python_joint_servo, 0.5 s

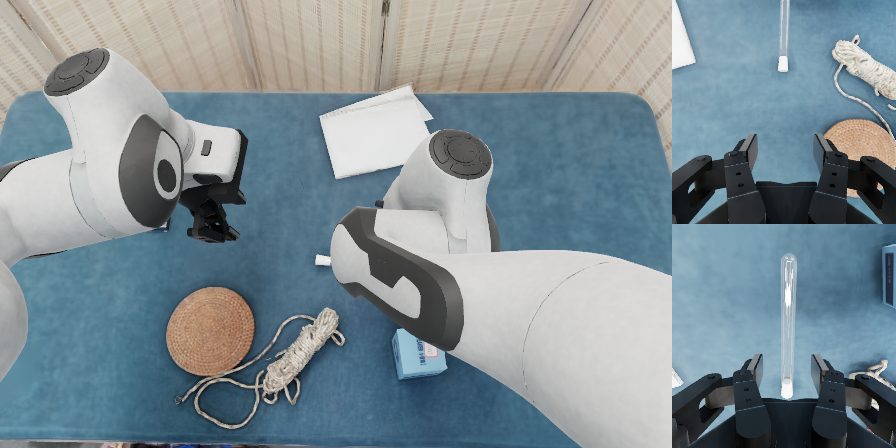R joints 5 14 12 -132 13 150 55, 512 -74 109, 2 17 -98, -100 7 0, 44. L joints -23 4 18 -129 -21 131 57, 521 162 200, -2 -25 -97, -100 5 1, 50. Camera 234 -19 877, 38 3 -92, 5 -100 -1
right.servo_j([0.080, 0.251, 0.213, -2.312, 0.221, 2.611, 0.957])
right.gripper.move(0.044)
left.servo_j([-0.395, 0.071, 0.309, -2.256, -0.366, 2.295, 0.996])
left.gripper.move(0.050)

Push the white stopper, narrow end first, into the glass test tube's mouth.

right.servo_j([0.077, 0.221, 0.214, -2.313, 0.224, 2.581, 0.959])
